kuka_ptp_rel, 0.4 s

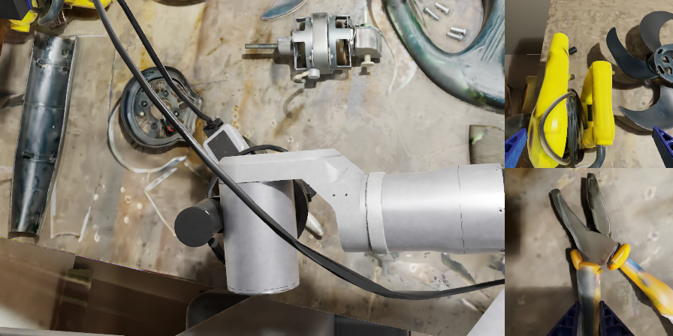R joints -43 -38 83 -119 -26 77 -34, 195 -68 24, 18 14 -97, 64 -77 1, 17. L joints -8 9 8 -137 14 84 93, 437 228 261, 79 -10 -60, -14 -99 -1, 103. Camera 148 -200 849, 9 20 -97, 2 -98 -20

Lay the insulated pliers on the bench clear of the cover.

R: PTP_REL {A1 0.08, A2 -0.08, A3 -0.07, A4 0.02, A5 0.09, A6 0.02, A7 0.03}
R: GRIP(39.6)
